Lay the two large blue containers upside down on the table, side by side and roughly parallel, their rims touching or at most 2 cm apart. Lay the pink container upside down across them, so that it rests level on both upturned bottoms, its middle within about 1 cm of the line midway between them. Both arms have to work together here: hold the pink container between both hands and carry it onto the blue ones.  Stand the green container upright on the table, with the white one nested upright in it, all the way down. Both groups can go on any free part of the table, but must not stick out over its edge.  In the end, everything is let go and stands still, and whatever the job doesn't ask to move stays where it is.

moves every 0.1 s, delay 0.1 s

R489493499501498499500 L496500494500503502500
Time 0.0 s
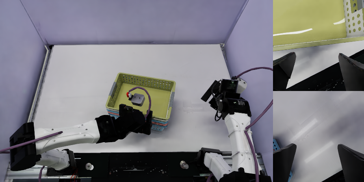C559 R594698353530577556579513440086 L510702335545562564589472465085

R478485498502496498500 L493501487500507504500
R468477496503494497500 L488501481500511506500
R465468496506495497500 L485499477500513507500
R467461496508497496500 L486497474500515508500
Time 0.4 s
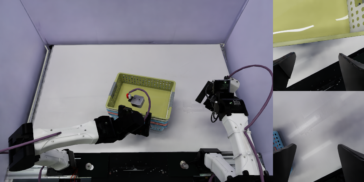C559 R586697353525578558585511448086 L508704332545565562589475462085

R479468497507501497500 L489497479500512506500
R480471495506501496500 L488501479500513507500
R478473495506502496500 L486502478500513508500
R470470495507499495500 L484502475500515509500
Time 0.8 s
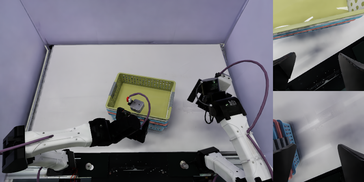C559 R574689351522574564589511456086 L504703326548568555585480451085

R477474498506500497500 L487500479500512507500
R479478497506502496489 L486501480500513507500
R477481497507502496489 L484502480500513507500
R467480496508499495492 L482503477500515508500
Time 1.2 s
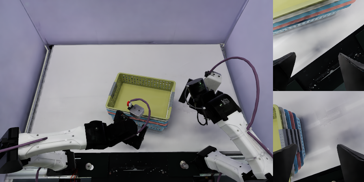C559 R563684350519571568593510464076 L501704320549571550580485442085

R475482498508500497500 L486501481500513507500
R477484499508501497487 L485501481500513507500
R476486500509501497487 L484503481500513507500
R470486500509499496490 L482502479500514507500
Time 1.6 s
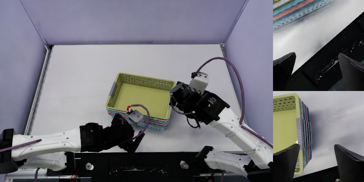C559 R553682348516568571595509470068 L497704316550574544575489434085

R472487500509499497500 L484501482500513506500
R480487502509501497492 L483502482500513507500
R485486502509502498493 L483503482500513507500
R487486503508501498495 L482504482500513507500
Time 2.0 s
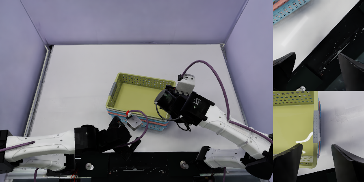C559 R542683346514565574597506477058 L493704311551577539568492427085

R489487503507501499500 L484503484500512506500
R493487504507501499500 L487502488500510505500
R497487504506502499500 L489502489500509505500
R500487504506503499500 L490503490500508504500
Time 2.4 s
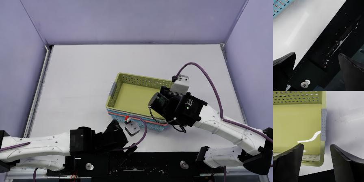C559 R538682346513564576598506479056 L489704307551579534561495421085

R501487504506503500500 L490502490500508504500
R503488504505503499500 L490501490500508503500
R503488504505502499500 L491501490500507503500
R503488503505502499500 L494501492500506503500
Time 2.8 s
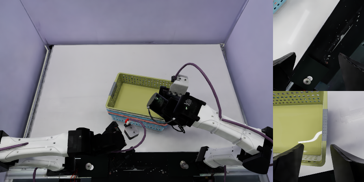C559 R537682346513563577597506478056 L487705304550581531556497417085

R503490503504502499500 L496501495500504502500
R502494502503501499500 L497501497500503502500
R502497501 L498500497
L498500498
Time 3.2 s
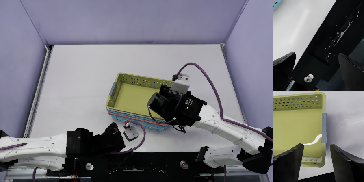C559 R538679347515559579597506477056 L486705304549582530555497416085

L499500498
L499500498
hold
hold
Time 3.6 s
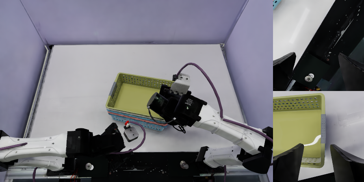C559 R538679347515559579597506477056 L485705303549582529553498415085

hold
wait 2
R504507509499500499500
R509514519498501496500
R512522525498501495500
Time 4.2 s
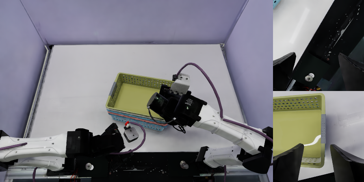C559 R539679349516559579597505477056 L485705303549582529553498415085

R513528525497500495500
R507529520497498496500
R502524517497497498500
R500520515498497499500
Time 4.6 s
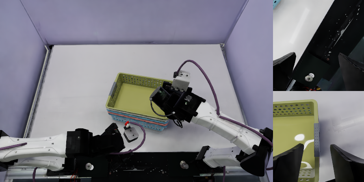C559 R544685355522559578597498474056 L485705303549582529553498415085

R499516511498497500500
R499517507498498500500
R498517504
R499518502
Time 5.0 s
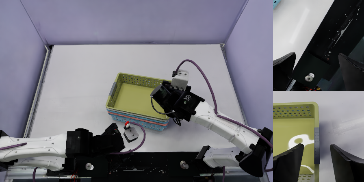C559 R544688357522558578597497475056 L485705303549582529553498415085

R500519502
R500519501
R500518501
R500515502
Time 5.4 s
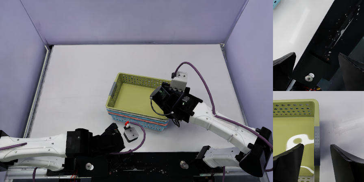C559 R544691357522559578597496475056 L485705303549582529553498415085

R500511502
R500509502
R500508501
R501509501
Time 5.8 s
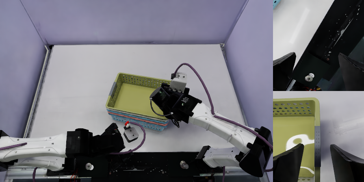C559 R544692357522558578597497475056 L485705303549582529553498415085

R501509500
R501508500
R499503500
hold
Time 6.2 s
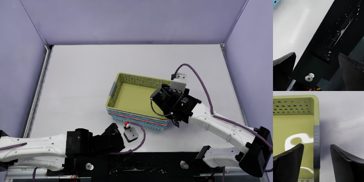C559 R544694357522560577597496476056 L485705303549582529553498415085

hold
hold
hold
hold
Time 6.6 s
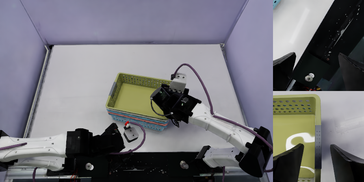C559 R543694357521560577597497476056 L485705303549582529553498415085

hold
hold
hold
hold
R501500500500500500460
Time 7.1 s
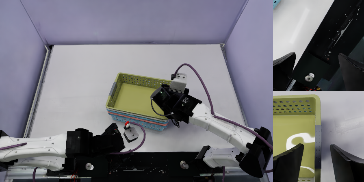C559 R543694357520560577597498476056 L485705303549582529553498415085

R501500500500500500460
R501500500500500500460
R501500500500500500482
R500501500500500500488
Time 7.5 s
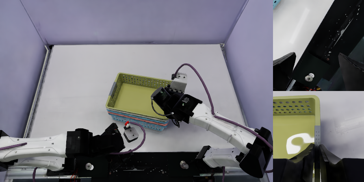C559 R544694358521560577597498476009 L485705303549582529553498415085

R500501499500499500491
R500501500500500500491
R500501500500500499491
R499492500500500500491
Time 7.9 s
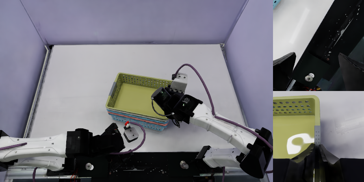C559 R544694358520560578597499476009 L485705303549582529553498415085

R498483501
R496468502501500505491
R493453503502500510491
R493442501502500510492
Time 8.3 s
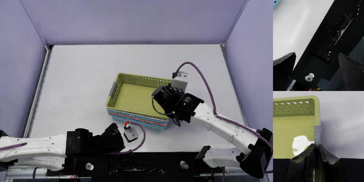C559 R543690358519560578597500476009 L485705303549582529553498415085

R493435499502500510492
R493441493502500508492
R494454488501501506492
R496477488500501503492
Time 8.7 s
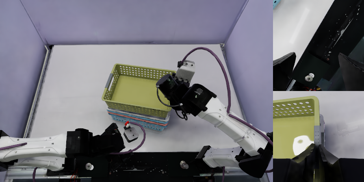C559 R542672358514559580597508477008 L485705303549582529553498415085

R496489491
R495493497501502503492
R494491501502502504492
R492489502503502505492
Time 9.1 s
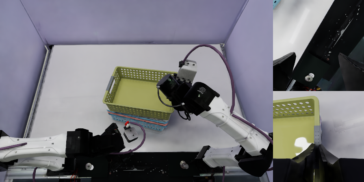C559 R544671355516562577597504477008 L485705303549582529553498415085

R491488503504502506492
R492488503504502506492
R495491503504502504492
R498495503503501502492
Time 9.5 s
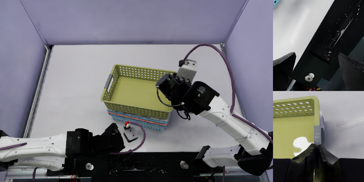C559 R542669355514561578597509476008 L485705303549582529553498415085

R499498502
R500498502
R500499502
R499499502
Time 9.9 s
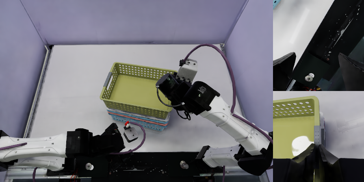C559 R542668355514560578597509476008 L485705303549582529553498415085

R499499502
hold
hold
hold
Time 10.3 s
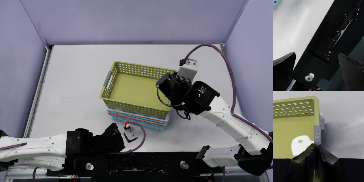C559 R541668355514560579596510475008 L485705303549582529553498415085

hold
hold
hold
R511500500499505500492
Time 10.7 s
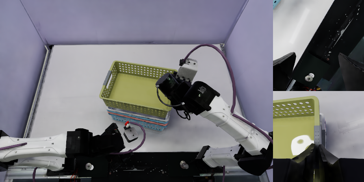C559 R541668355514559579596510476008 L485705303549582529553498415085

R521499501500510500492
R538498502500518500492
R554497503501526500492
R566495502501531500492
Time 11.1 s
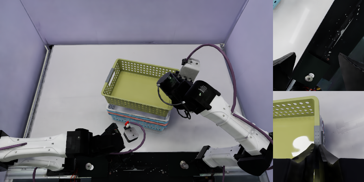C559 R547668357522559578593510466008 L485705303549582529553498415085

R569492500502533501492
R568490498502532501492
R567489496503532501492
R567490495503532501492
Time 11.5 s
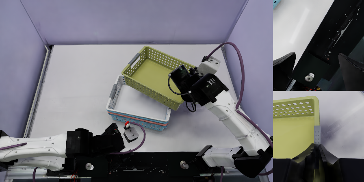C559 R566667360545558568578512439008 L485705303549582529553498415085

R566492495502532500492
R566498495502531500492
R565503496502531500492
R563520497501530500492
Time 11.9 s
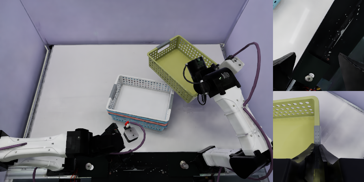C559 R585665360563557552555515418008 L485705303549582529553498415085

R562535499501530500492
R553556501500525500492
R545566502501521500492
R536572505503516500492
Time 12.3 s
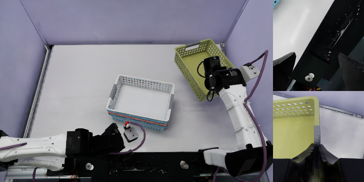C559 R603680359575558531530512405008 L485705303549582529553498415085

R531572507506513501492
R526567508508510500492
R521562510508508500492
R513553511507505500492
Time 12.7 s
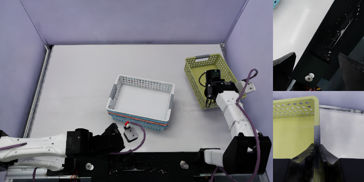C559 R611703358578558522518512402008 L485705303549582529553498415085

R509546510505503500492
R505535507505502500492
R504528504504502500492
R504518501503502501492
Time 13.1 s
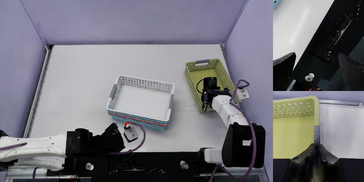C559 R612714361579557523517515403008 L485705303549582529553498415085

R504512499
R504508497501502501526
R503508495499502501526
R503509492498501501524
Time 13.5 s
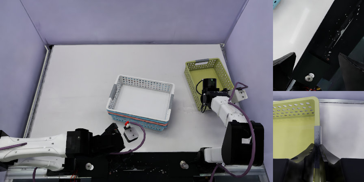C559 R613715364579555526517521404032 L485705303549582529553498415085

R502511487495501501500
R502512485493501501500
R502513484492501501500
R502512484492501501500
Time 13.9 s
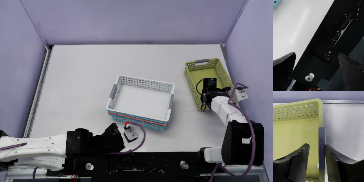C559 R613715365579555527517523404034 L485705303549582529553498415085

R501510487493501501500
R500507490495500501500
R499504494497500501500
R499503497
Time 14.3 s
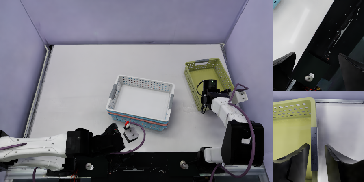C559 R614718361579556523515518403034 L485705303549582529553498415085

hold
hold
R499500502
R499500502
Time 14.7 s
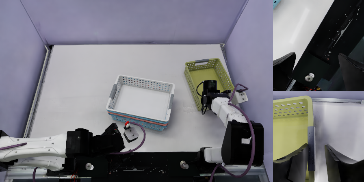C559 R613718360579557522515517403034 L485705303549582529553498415085

R499500502
R499500502
R499500502
R499500502
R499500502
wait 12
R500486501
R500474501
R497452501500498500507
R494433499500497500507
R477432492499489499507
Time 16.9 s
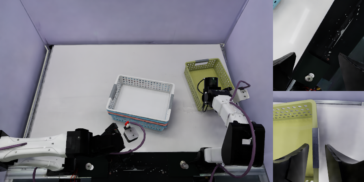C559 R613711362579557523515518403038 L485705303549582529553498415085

R461442484495482499500
R445464477491475498500
R442476475490473497500
R443482475490472496500
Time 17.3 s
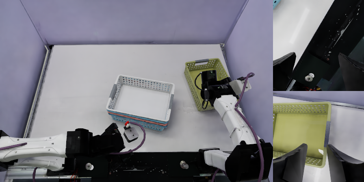C559 R601694362573556539533522408042 L485705303549582529553498415085

R444482476492472496500
R445481478494473496500
R446482480495474496500
R448486480496474496505
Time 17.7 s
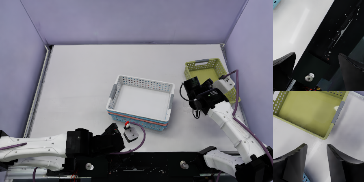C559 R577689357556558560564516425042 L485705303549582529553498415085

R449488481497475496505
R449491482498475495507
R448491484498475496500
R447493486498474496506
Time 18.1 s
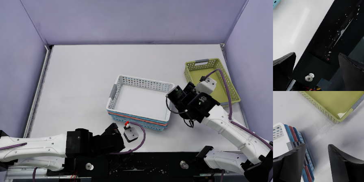C559 R558687352536559572584513447049 L485705303549582529553498415085

R447494487499474496500
R454495489499477496505
R458494491499479498500
R474494496500487499500
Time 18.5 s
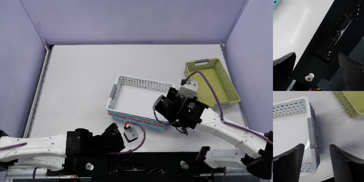C559 R543688348520559578595508469055 L485705303549582529553498415085

R485493499500492500500
R493493500501496500500
R495493500
R496493500
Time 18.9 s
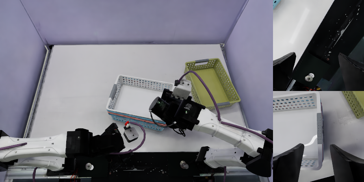C559 R541688347517560579596508473055 L485705303549582529553498415085

R496493500
R497494500
R499497500
hold
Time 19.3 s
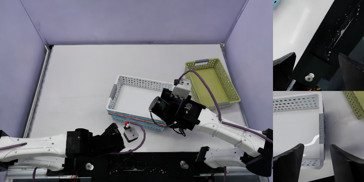C559 R540686347515559579597508475055 L485705303549582529553498415085

hold
hold
R504505510500500498500
R508511520499499496500
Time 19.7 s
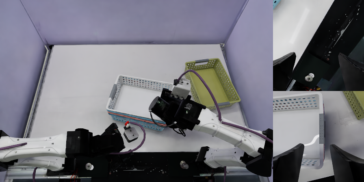C559 R539686347515559579597508476055 L485705303549582529553498415085

R510519525498499495500
R513527524497499493500
R509529519497498494500
R506526515497498495500
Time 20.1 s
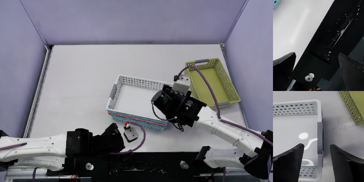C559 R542689354517559579597504476055 L485705303549582529553498415085

R505523513498499496500
R504518509498499497500
R504518505
R504518503
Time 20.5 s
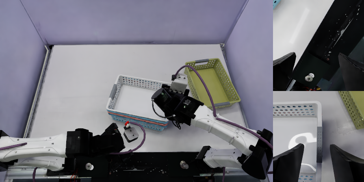C559 R542693357517558579598501478055 L485705303549582529553498415085

R505520501
R506520500
R506520500
R506519500
